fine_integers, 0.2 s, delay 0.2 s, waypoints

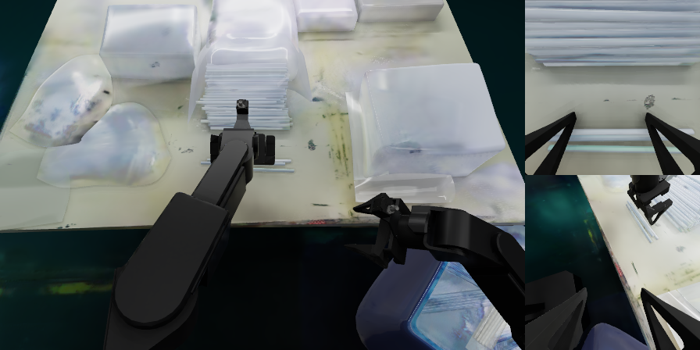R 490 -72 699, 26 70 -67, 94 -35 0, 77. L 705 152 624, 40 -2 -92, -3 -100 1, 100. Camera 331 123 1280, 43 -2 -90, -2 -100 2
48998,-7157,69914,-20616,-14339,-9167,7711,70518,15206,62391,30585,-405,6399,9985

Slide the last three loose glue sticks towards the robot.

51181,-5497,70150,-20075,-14875,-8913,7768,67145,15370,61479,31178,-492,3514,9991
